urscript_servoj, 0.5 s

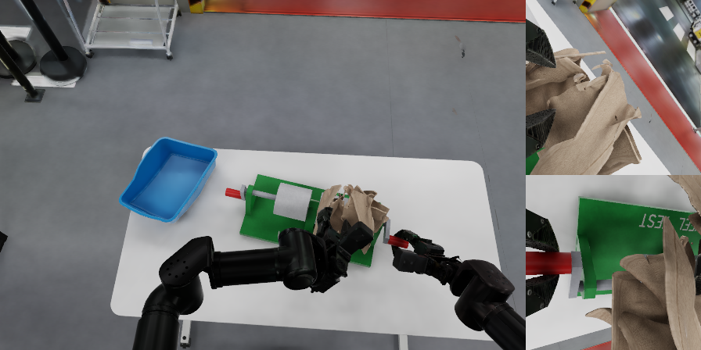R joints -9 -88 32 -113 -18 14 20, 473 -364 125, 58 30 -76, 81 -23 53, 26. L joints -75 1 -89 -88 91 41 68, 524 -187 204, 80 -23 -55, -51 -75 -42, 50. Camera 79 2 1354, 45 2 -89, -1 -100 -2
servoj([-0.1577, -1.5302, 0.5660, -1.9796, -0.3220, 0.2474, 0.3480]) # right
rq_move(185) # right
servoj([-1.3168, 0.0168, -1.5469, -1.5340, 1.5870, 0.7070, 1.1922]) # left
rq_move(121) # left

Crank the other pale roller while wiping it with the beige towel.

servoj([-0.2291, -1.4999, 0.5120, -1.9482, -0.3082, 0.2744, 0.4655]) # right
rq_move(255) # right
servoj([-1.3104, 0.0226, -1.5498, -1.5392, 1.5947, 0.7127, 1.1814]) # left
rq_move(215) # left
